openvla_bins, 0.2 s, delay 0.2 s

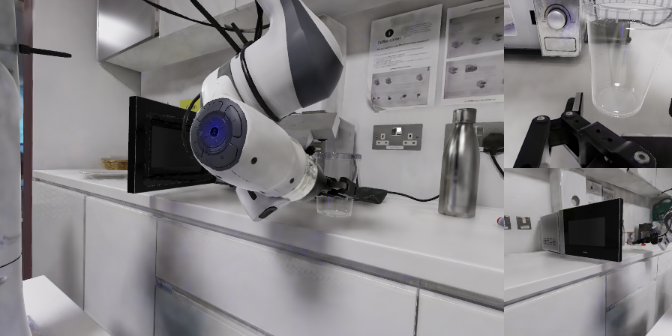R 147 49 526, 53 24 81, 83 6 -56, 88. Camera 120, 4 -100 -4

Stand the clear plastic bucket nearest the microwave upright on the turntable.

134 129 136 128 128 128 254
